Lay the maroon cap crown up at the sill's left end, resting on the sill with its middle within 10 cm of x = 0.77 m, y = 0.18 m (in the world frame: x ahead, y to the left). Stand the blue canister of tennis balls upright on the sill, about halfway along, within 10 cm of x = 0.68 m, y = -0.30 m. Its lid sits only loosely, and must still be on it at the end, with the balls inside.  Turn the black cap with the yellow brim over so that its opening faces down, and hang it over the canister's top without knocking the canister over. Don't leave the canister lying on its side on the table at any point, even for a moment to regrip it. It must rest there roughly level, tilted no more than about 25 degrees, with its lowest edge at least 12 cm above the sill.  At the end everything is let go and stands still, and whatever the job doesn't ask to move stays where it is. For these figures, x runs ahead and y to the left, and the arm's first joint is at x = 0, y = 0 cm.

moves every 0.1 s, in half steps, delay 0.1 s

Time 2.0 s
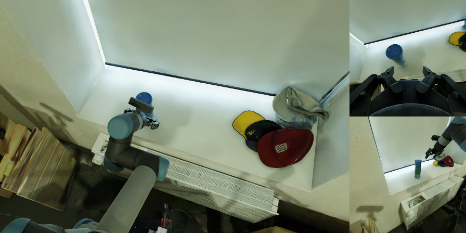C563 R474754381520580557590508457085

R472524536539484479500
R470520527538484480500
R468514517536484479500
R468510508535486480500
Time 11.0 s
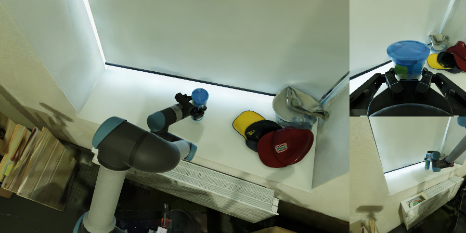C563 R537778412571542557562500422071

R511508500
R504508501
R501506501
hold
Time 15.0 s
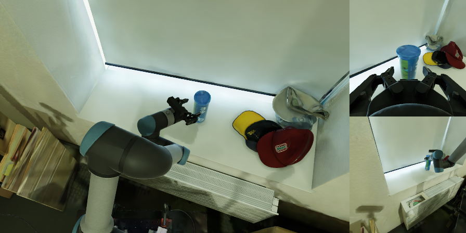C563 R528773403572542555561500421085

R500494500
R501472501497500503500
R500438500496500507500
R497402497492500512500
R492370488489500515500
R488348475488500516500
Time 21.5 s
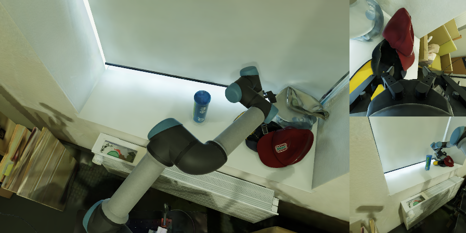C563 R611787378535570438488438423085

R518536481493500496467
R518538481493500496483
R518540478493500496495
R518540478493500496495
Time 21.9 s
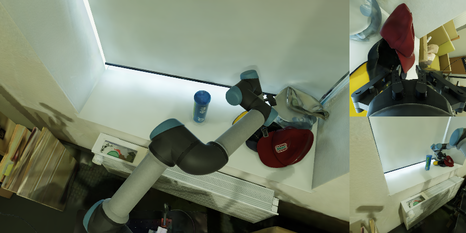C563 R613791376535568435487435425043

R518540478493500496500
R518540478493500496500
R519540480493500496500
R519540480493502496500
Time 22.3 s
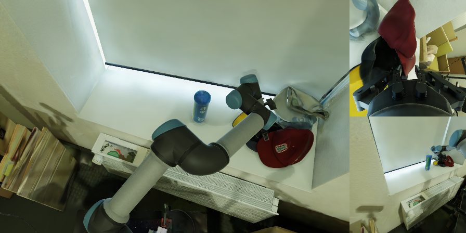C563 R615796373536565433486433427040

R515530484494502497460
R510520490496502499460
R509500487496500499460
R511484485494500497490
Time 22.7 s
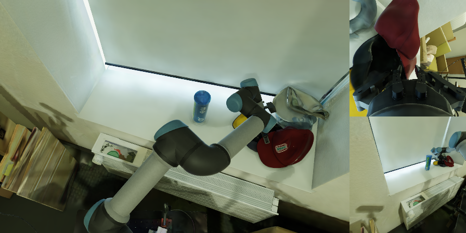C563 R617800371536563431485431429034

R512472481493500496472
R513464477491500495487
R513458474490500496493
R513454474490500496493
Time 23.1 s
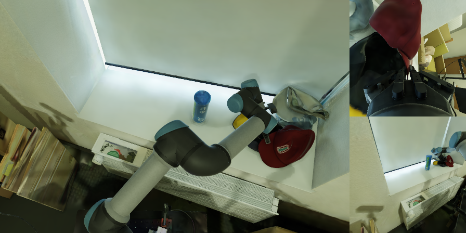C563 R618799369537560429484429431006

R513452474490500496494
R508448480493500496494
R502446486496500496494
R498442490
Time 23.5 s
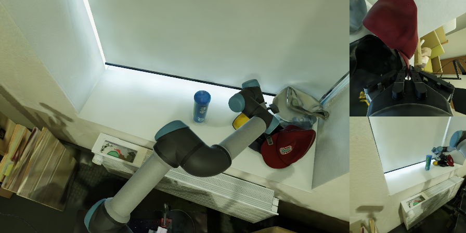C563 R619794366538557427484426434005

R496440493
R494440495
R493438496
R491438497
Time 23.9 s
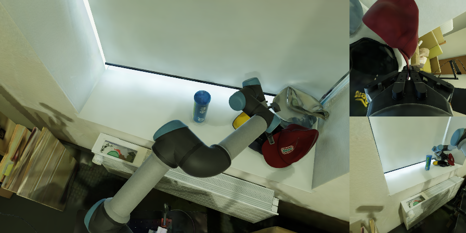C563 R619789365538556426483426435004

R491442497
R493454499
R494466500
R497476503
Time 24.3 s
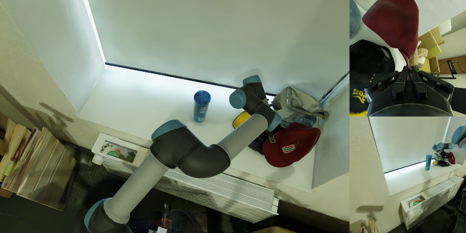C563 R618784364538556426483426435004

R497482503
R499486504
R499490504
R500496503
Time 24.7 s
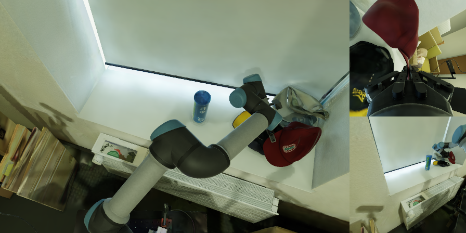C563 R617781364538556426483426435004

hold
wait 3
R496498504500498500496
R482488516503494500496
R460472537507486501496
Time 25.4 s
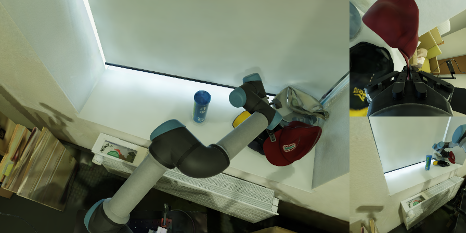C563 R617781364539556427483426435004

R430450558513478501496
R399430578517468502496
R366410594521458501496
R334394602526450502496
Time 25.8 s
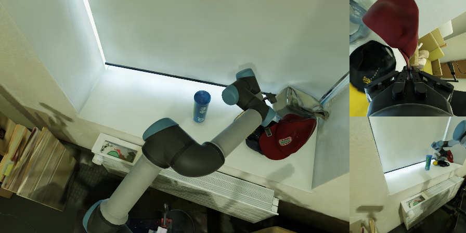C563 R610775371544559433488429430004

R304380604527440500496
R340404578521452501496
R320400573523446499497
R298394564524440498497
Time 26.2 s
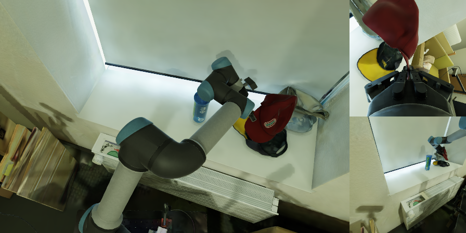C563 R593764382556565448503436423004

R267384556527430498497
R310408539521444498497
R293404525523438496497
R282404510522434494497
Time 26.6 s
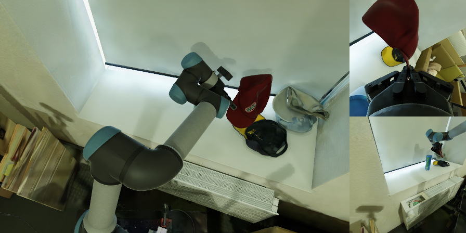C563 R566749390568569473524445420004

R261400495525428491497
R309422491518442492497
R305426477519440491497
R311432463518442489497
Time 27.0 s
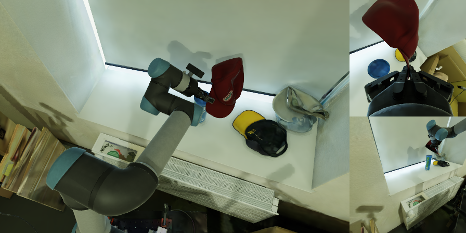C563 R541738391574568498543451424004

R307434451518440487497
R313438443519440485497
R334448441516446485497
R362460445515456487497
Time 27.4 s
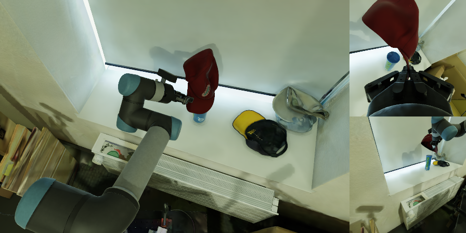C563 R521730387575564519557454432004

R399474455511468491497
R435484470505480494497
R463494481503488497497
R481498491501494499497
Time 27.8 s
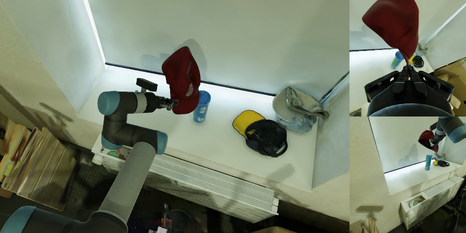C563 R505725381573558535565455440004

R491502495
R496504499
R499504499
R499504499
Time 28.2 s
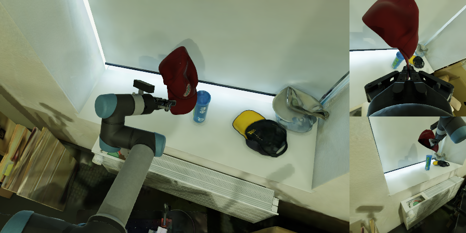C563 R503724380573558537567454441004

hold
R499506504500498500497
R494512519499494499497
R486526539497488497497
